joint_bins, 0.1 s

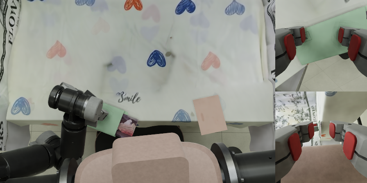R joints -151 104 -76 79 116 -83 107, 99 -105 14, 71 70 -9, -8 -5 -100, 44. L joints -101 -122 -56 111 -156 130 22, 270 165 22, 9 -9 -99, -75 -66 -1, 90. Camera 81 16 1173, 19 -2 -98, -11 -99 0

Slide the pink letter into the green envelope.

127 129 130 124 131 125 123 105 128 128 128 128 128 128 128 215
